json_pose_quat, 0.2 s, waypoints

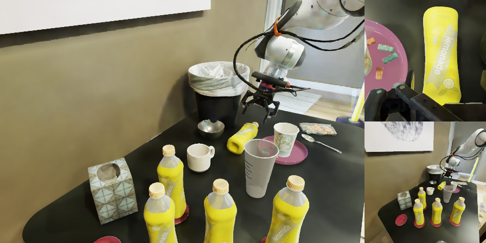R 594 -265 107, 11 56 -82, 98 9 19, 88. Camera 219 573 564, 61 -65 -46, -75 -66 -5
{"arm": {"position": [0.594, -0.265, 0.107], "rotation": [0.149, -0.621, -0.723, -0.262], "gripper": 0.088}}

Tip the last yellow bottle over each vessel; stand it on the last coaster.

{"arm": {"position": [0.602, -0.240, 0.069], "rotation": [0.145, -0.623, -0.722, -0.263]}}
